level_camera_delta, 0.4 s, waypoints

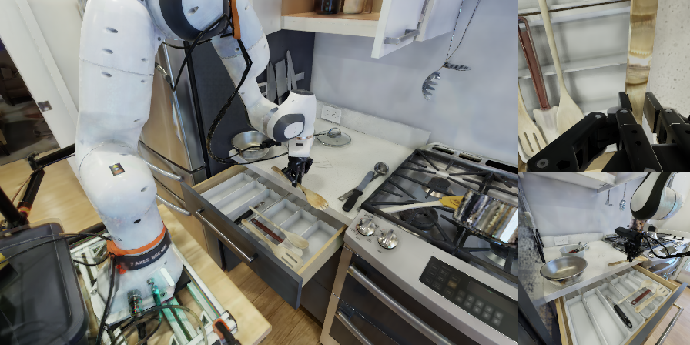R 126 580 752, 1 100 4, 81 -3 58, 19. Camera 637, -1 58 82, 100 2 0

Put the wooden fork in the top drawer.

R450514450499488499481
